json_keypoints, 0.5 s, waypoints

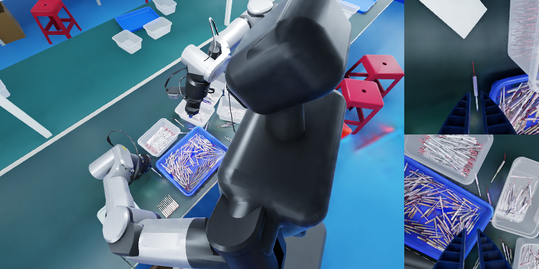R 329 -176 218, 19 5 -98, 26 -97 0, 15. L 427 80 47, -6 -32 -94, -20 -92 33, 13. Camera 62 257 917, 22 -45 -86, -90 -44 0
{"right": {"points": [306.1, -182.4, 335.4, 324.4, -159.3, 217.8, 333.4, -192.8, 217.7]}, "left": {"points": [434.9, 119.1, 160.1, 424.0, 65.2, 52.2, 430.6, 95.4, 41.4]}}

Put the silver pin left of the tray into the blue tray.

{"right": {"points": [306.3, -182.5, 335.4, 324.7, -159.7, 217.8, 333.5, -192.7, 217.7]}, "left": {"points": [431.8, 107.9, 126.1, 420.9, 54.0, 18.2, 427.5, 84.2, 7.5]}}
